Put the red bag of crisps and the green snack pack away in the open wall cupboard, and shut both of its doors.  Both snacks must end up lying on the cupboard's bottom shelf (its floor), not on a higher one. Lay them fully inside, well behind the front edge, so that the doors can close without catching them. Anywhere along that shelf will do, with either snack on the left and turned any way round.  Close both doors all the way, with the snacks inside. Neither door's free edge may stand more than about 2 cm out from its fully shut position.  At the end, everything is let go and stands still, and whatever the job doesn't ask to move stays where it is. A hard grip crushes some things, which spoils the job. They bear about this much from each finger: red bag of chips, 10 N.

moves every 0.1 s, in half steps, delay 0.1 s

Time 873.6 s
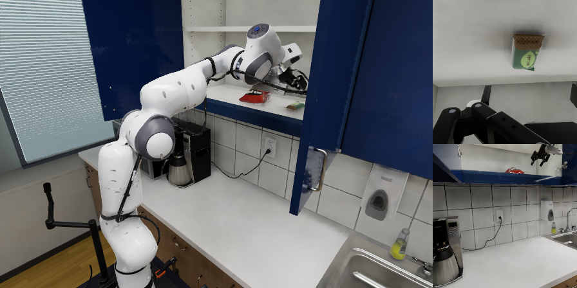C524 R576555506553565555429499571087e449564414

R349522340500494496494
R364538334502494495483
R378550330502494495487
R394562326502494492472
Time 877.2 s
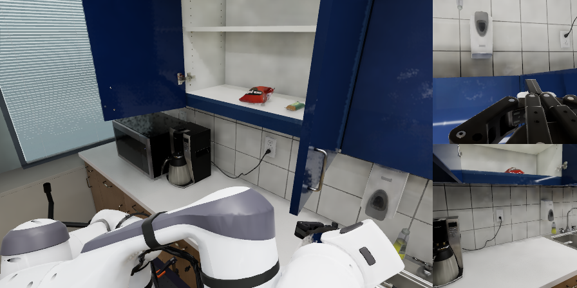C524 R561591352547537580414499551000e419603331

R502496504
R500496500
hold
hold
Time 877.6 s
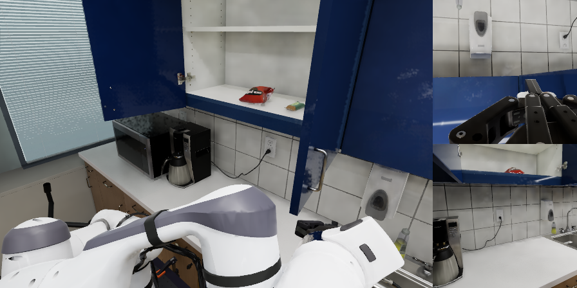C524 R561591353547537580414500550000e419603332

hold
R503498510
R506500520
R514500547
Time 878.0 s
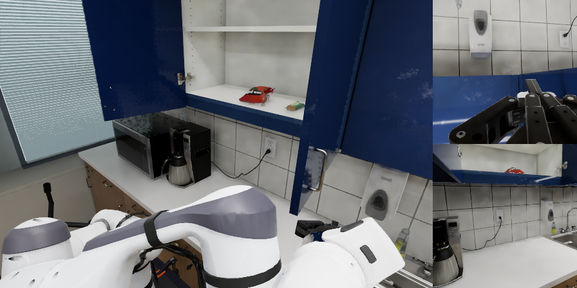C524 R561590353547536581414499550000e420602332

R522500575500504500500
R519500592
R512500600
R491500582
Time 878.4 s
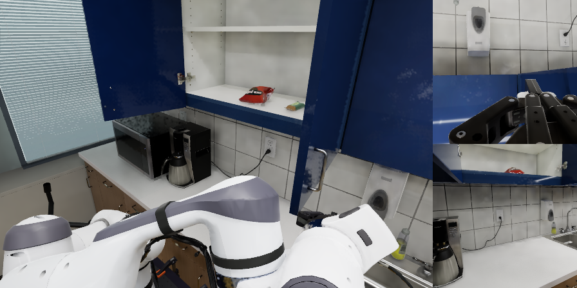C524 R564590361546536581413500550000e420601332

R474502562501504502500
R452502546501502502500
R438502542
R423498552504498503500
